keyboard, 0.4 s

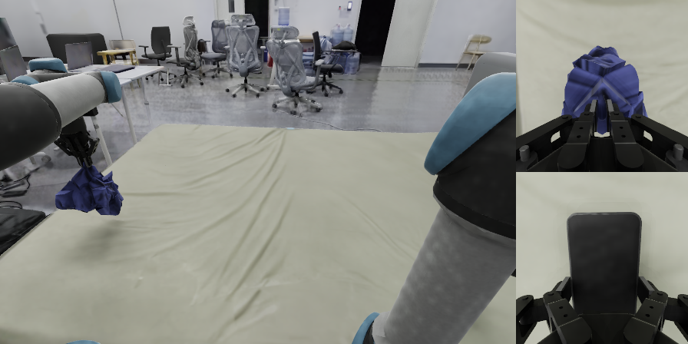R 530 645 458, -1 100 0, 86 1 -51, 73. L -556 402 734, 0 100 0, 100 0 0, 10. Camera 692, 0 52 86, 100 0 0

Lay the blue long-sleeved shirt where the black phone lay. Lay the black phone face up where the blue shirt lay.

R> a37 r11 w74 q11 x40 L> x10
